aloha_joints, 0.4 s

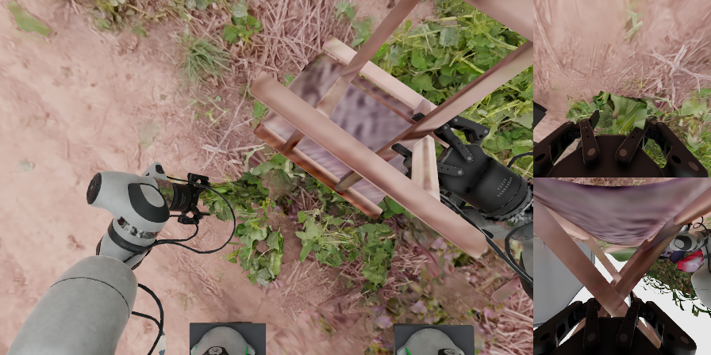R joints -1 -14 8 -142 121 120 43, 567 -66 578, 58 82 0, -82 58 -1, 53. L joints 16 25 1 -131 -39 132 -28, 441 337 140, -12 -51 -85, 98 -22 0, 76. Camera 487 145 1055, 3 3 -100, -1 -100 -3
[0.273, 0.444, 0.015, -2.292, -0.679, 2.301, -0.491, 0.84, -0.024, -0.240, 0.140, -2.472, 2.107, 2.095, 0.752, 0.60]

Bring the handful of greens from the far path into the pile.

[0.112, 0.273, -0.040, -2.513, -0.761, 2.572, -0.729, 0.84, -0.024, -0.240, 0.140, -2.472, 2.107, 2.095, 0.752, 0.15]
